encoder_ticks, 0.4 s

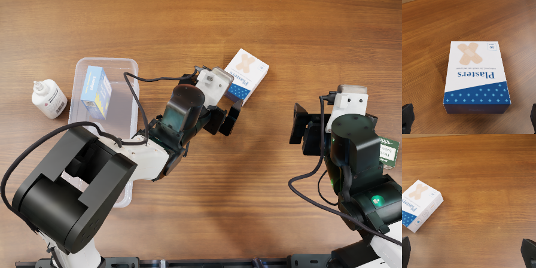R joints 20 47 28 -15 17 14, 286 -203 178, 84 -2 -54, -5 -100 -6, 94. L joints -36 106 39 39 1 1, 372 -18 80, 71 -53 -47, -60 -80 0, 95. Camera 6 38 904, 31 -2 -95, -2 -100 1
2277,2585,2362,1880,2238,2208,94,1637,3255,2492,2491,2062,2054,95

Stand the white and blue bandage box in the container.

2197,2459,2351,1808,2130,2102,96,1634,3259,2505,2484,2063,2057,96
